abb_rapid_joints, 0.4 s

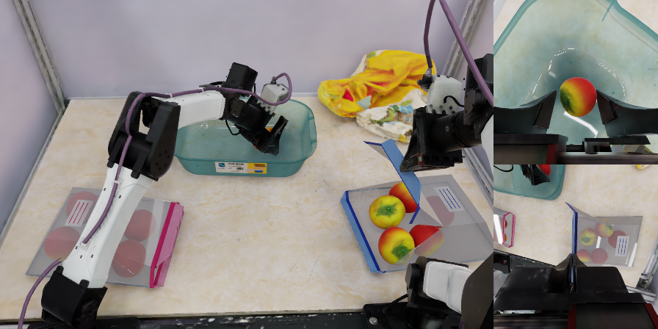R joints -16 50 60 -65 -25 -11, 200 -294 222, 61 27 -75, 13 -96 -24, 4. L joints -32 146 121 -22 21 20, 504 -70 30, 36 -64 -68, -87 -50 2, 86. Camera -332 30 750, 72 -4 -69, -6 -100 0
T_ROB_R: MoveAbsJ [-15.7,50.2,60.3,-64.5,-24.9,-10.6], vmax, fine, tool0;
T_ROB_R: g_MoveTo 4.2;
T_ROB_L: MoveAbsJ [-31.8,145.8,121.2,-21.8,20.5,19.5], vmax, fine, tool0;
T_ROB_L: g_MoveTo 85.8;

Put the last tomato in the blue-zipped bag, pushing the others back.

T_ROB_R: g_MoveTo 0.0;
T_ROB_L: MoveAbsJ [-32.0,146.2,121.4,-21.7,19.7,19.1], vmax, fine, tool0;
T_ROB_L: g_MoveTo 46.0;
